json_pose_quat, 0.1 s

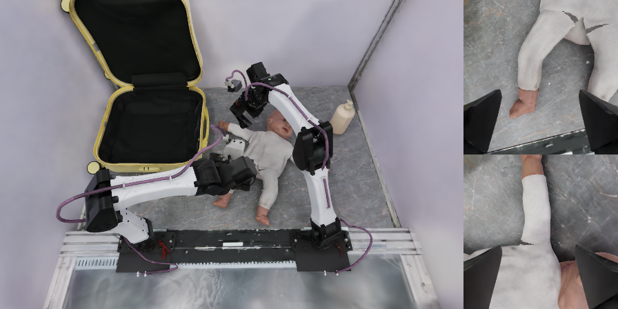R 459 -62 131, 26 44 -86, 84 -54 -3, 87. L 188 0 159, 67 -18 -72, -24 -97 3, 87. Camera -181 -8 937, 50 1 -86, 0 -100 -1
{"right": {"position": [0.459, -0.062, 0.131], "rotation": [0.139, -0.848, -0.459, -0.226], "gripper": 0.087}, "left": {"position": [0.188, 0.000, 0.159], "rotation": [0.058, 0.920, -0.105, 0.372], "gripper": 0.087}}

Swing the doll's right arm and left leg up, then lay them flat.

{"right": {"position": [0.472, -0.042, 0.122], "rotation": [0.131, -0.831, -0.485, -0.239]}, "left": {"position": [0.178, -0.042, 0.166], "rotation": [0.080, 0.903, -0.123, 0.405]}}
